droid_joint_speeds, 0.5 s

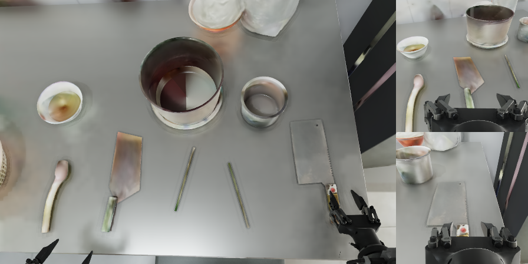R joints -3 8 -88 120 79 21 38, 426 -326 56, 81 5 -59, 4 -100 -2, 56. L joints 117 -69 -72 -136 -24 34 33, 287 331 165, 76 -23 -60, -27 -96 2, 89. Camera 320 -7 878, 32 7 -94, 1 -100 -7

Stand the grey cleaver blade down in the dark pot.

[-0.07, 0.11, -0.03, -0.06, -0.11, 0.14, 0.13, 0.37, 0.00, 0.00, 0.00, 0.00, 0.00, 0.00, 0.00, 0.00]
